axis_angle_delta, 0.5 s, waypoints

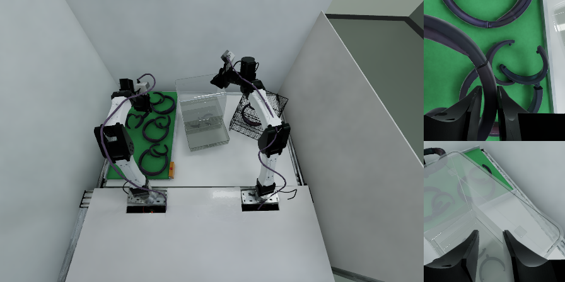R 516 -43 361, 47 86 -18, 88 -48 -2, 24. L 465 332 173, 57 -22 -79, -19 -97 14, 14. Camera -164 1 964, 47 -4 -88, -2 -100 4

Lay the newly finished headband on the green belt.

right position: -0.2 0.2 -0.4; rotation: -0.21 0.18 0.96 1.3; gripper: 2.4
left position: 4.7 4.1 -9.8; rotation: 0.85 0.34 -0.41 12.5; gripper: 0.0
